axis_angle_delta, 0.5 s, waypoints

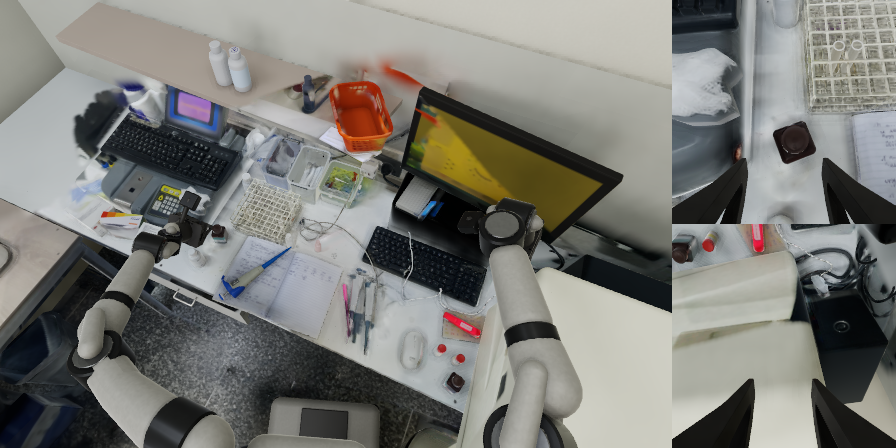R 409 -383 406, -10 -33 -94, 88 -46 6, 36. L 575 386 134, 62 -20 -76, -33 -94 -2, 47. Camera 68 -35 1128, 48 3 -88, 8 -100 1

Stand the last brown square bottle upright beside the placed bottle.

right position: 0.0 0.0 0.0; gripper: 3.6
left position: -0.3 -0.5 -0.8; rotation: -0.35 0.59 -0.73 1.3; gripper: 4.8
